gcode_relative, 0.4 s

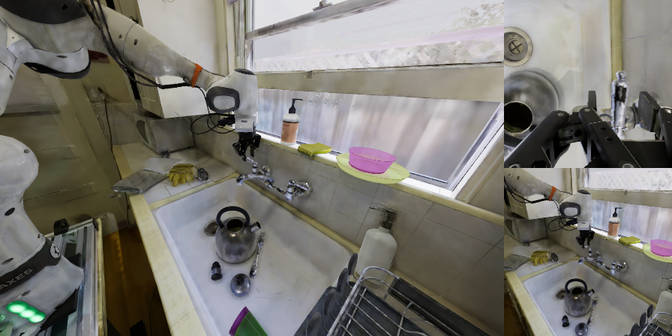R 668 67 203, 18 16 -97, 98 -4 17, 46. Camera 238 -462 500, 58 67 -46, 76 -65 1

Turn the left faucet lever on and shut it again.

G91 G1 X2.2 Y2.2 Z-11.9 A0.2 B0.0 C0.1 S45.9
